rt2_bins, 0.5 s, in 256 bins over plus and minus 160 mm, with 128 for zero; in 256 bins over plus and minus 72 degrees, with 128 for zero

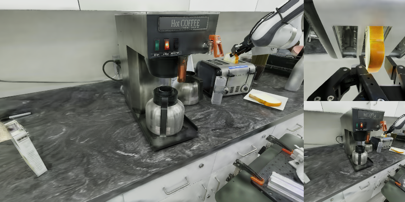R 568 -271 231, 69 -20 -70, 28 96 -1, 38. Camera 43 632 424, 75 -45 -48, -52 -86 -2

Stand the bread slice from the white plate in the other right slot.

0 102 132 149 130 130 126 126
